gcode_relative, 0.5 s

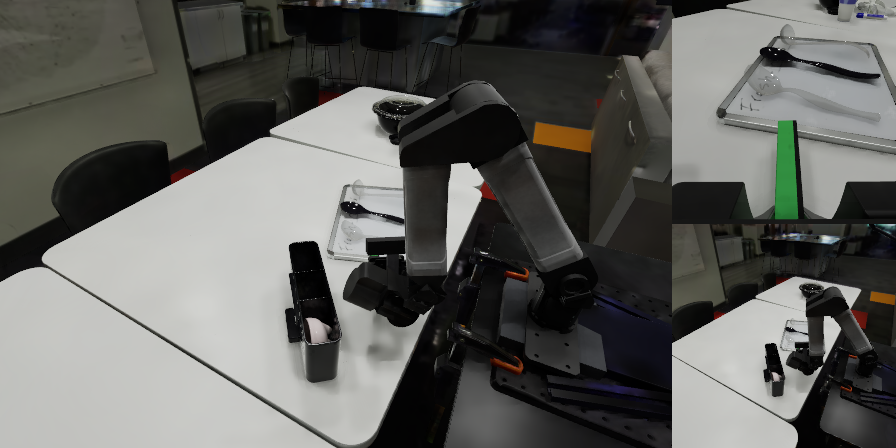R 297 -45 28, 46 -80 -38, -87 -50 0, 17. Camera 152 490 591, 34 -74 -58, -90 -43 1

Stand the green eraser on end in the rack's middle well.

G91 G1 X-9.5 Y0.6 Z62.3 A3.7 B1.9 C0.6 S0.0
